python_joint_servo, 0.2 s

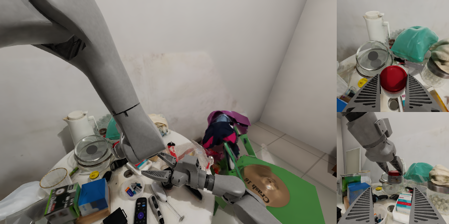R joints -56 -29 -25 -100 23 9 41, 450 104 152, 37 93 0, 93 -37 0, 105. L joints -76 -1 148 -134 144 -72 30, 518 251 179, 58 51 -64, 66 -75 -1, 70. Base. Camera 42 23 642, 87 0 -50, 0 -100 -1
right.servo_j([-0.978, -0.511, -0.443, -1.749, 0.406, 0.149, 0.713])
right.gripper.move(0.105)
left.servo_j([-1.332, -0.011, 2.575, -2.337, 2.518, -1.254, 0.530])
left.gripper.move(0.070)
base.move(0.000, 0.000, 0.000)

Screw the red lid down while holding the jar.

left.servo_j([-1.268, -0.041, 2.598, -2.164, 2.531, -1.200, 0.609])
left.gripper.move(0.064)
